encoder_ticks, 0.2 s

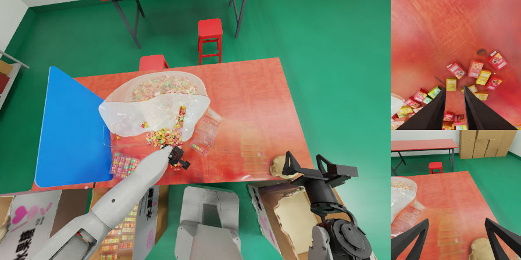R joints 32 -3 -3 126 -4 -27 -1, 436 -251 386, 92 -2 -40, -2 -100 0, 89. L joints 7 33 -42 -73 -58 -2 59, 406 255 31, 0 0 -100, -87 49 0, 27. Torso joints -87. Base. Head 15 60. Camera 353 67 840, 29 11 -95, 13 -99 -8
2411,2009,2015,3477,1998,1740,2042,89,2124,2425,1565,1213,1385,2023,2724,27,-87,0,0,2048,2218,2732

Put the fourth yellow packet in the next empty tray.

2411,2009,2015,3477,1998,1740,2042,89,2125,2424,1565,1214,1385,2023,2724,29,-87,0,0,2048,2218,2732
